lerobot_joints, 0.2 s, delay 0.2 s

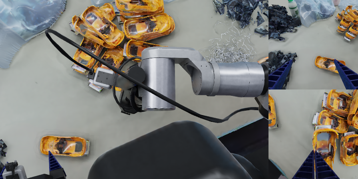R joints -37 -36 49 -117 -39 86 -74, 305 -64 117, 19 25 -95, 78 -62 0, 5. L joints 49 19 -12 -140 10 27 93, 241 225 154, 80 -12 -59, -16 -99 -2, 103. Camera 127 -7 1180, 16 -7 -98, -41 -91 0
{"right_j1.pos": -36.6, "right_j2.pos": -36.5, "right_j3.pos": 49.0, "right_j4.pos": -116.7, "right_j5.pos": -39.1, "right_j6.pos": 85.9, "right_j7.pos": -74.0, "right_grip.pos": 5, "left_j1.pos": 49.2, "left_j2.pos": 18.9, "left_j3.pos": -11.5, "left_j4.pos": -139.7, "left_j5.pos": 9.9, "left_j6.pos": 27.1, "left_j7.pos": 92.6, "left_grip.pos": 100}

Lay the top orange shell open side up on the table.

{"right_j1.pos": -40.4, "right_j2.pos": -16.5, "right_j3.pos": 59.3, "right_j4.pos": -109.9, "right_j5.pos": -28.3, "right_j6.pos": 97.3, "right_j7.pos": -58.0, "right_grip.pos": 0, "left_j1.pos": 49.2, "left_j2.pos": 18.9, "left_j3.pos": -11.5, "left_j4.pos": -139.7, "left_j5.pos": 9.9, "left_j6.pos": 27.1, "left_j7.pos": 92.6, "left_grip.pos": 100}
